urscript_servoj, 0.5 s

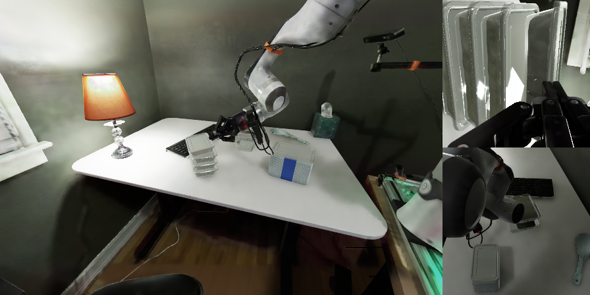R joints -18 30 1 -118 100 126 -57, 664 -29 139, 63 65 -42, 30 30 91, 4. Camera 323 506 414, 43 -78 -45, -87 -48 0
servoj([-0.3181, 0.5206, 0.0214, -2.0623, 1.7398, 2.1951, -0.9915])
rq_move(244)

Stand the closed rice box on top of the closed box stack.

servoj([-0.3224, 0.5438, 0.0176, -2.0581, 1.7461, 2.1906, -1.0141])
rq_move(255)
